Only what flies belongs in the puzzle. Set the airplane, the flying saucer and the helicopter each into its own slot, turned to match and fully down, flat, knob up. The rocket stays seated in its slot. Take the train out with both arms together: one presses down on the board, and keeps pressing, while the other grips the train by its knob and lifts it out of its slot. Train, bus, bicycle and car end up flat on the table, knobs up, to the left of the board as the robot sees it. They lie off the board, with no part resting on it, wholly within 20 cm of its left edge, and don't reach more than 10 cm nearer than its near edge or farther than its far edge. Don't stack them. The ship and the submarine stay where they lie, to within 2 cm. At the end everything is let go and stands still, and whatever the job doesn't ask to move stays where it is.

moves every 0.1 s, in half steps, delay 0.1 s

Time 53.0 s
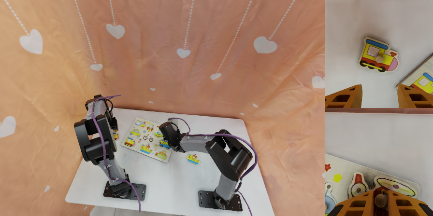C552 R522698360500566575600501498011 L434690350501600500595499530033

R502502504502506498490
R502498504
hold
hold
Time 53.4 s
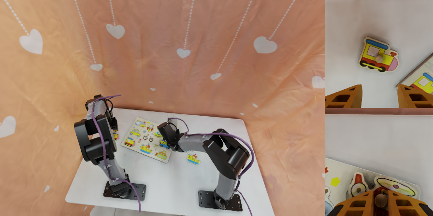C552 R522698361503565576600501495011 L434690350501600500595499530033

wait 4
R496506498
R492510496
R490512497
R488510497
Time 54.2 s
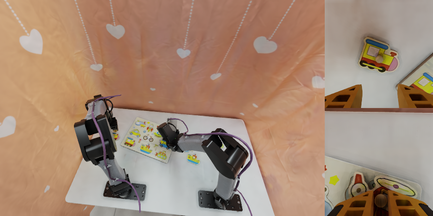C552 R522700360503566575600500496011 L434690350501600500595499530033

R490504501
R492500502504502504490
R494496504506502504490
R496496506506502504490
